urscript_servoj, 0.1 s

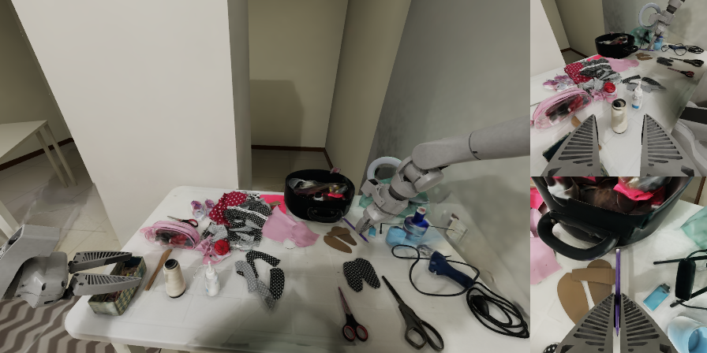R joints 38 -46 -144 -76 111 -35 4, 487 -331 43, 33 12 -94, 35 -94 0, 7. L joints 134 49 -57 -119 -40 16 -60, 209 349 171, 53 -63 -57, -76 -65 0, 79. Base. Camera -119 28 616, 87 0 -49, 1 -100 1
servoj([0.6675, -0.7986, -2.5118, -1.3249, 1.9414, -0.6112, 0.0780]) # right
rq_move(240) # right
servoj([2.3341, 0.8568, -0.9985, -2.0697, -0.6895, 0.2827, -1.0545]) # left
rq_move(87) # left
set_base([0.000, 0.000, 0.0000])

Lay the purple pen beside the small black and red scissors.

servoj([0.7112, -0.8228, -2.5149, -1.3859, 1.9557, -0.6277, 0.0384]) # right
rq_move(255) # right
rq_move(84) # left
set_base([0.000, 0.000, -0.0003])
